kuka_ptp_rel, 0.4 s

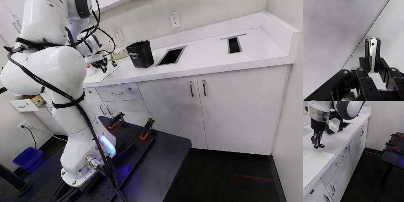R joints 22 44 26 -91 -37 149 30, 556 549 59, 28 21 -94, -60 80 1, 26. Camera -150 -498 356, 62 59 -51, 52 -80 -29

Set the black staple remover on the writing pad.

PTP_REL {A1 6.25, A2 9.29, A3 0.08, A4 16.66, A5 0.72, A6 -7.12, A7 -2.08}
GRIP(0.0)
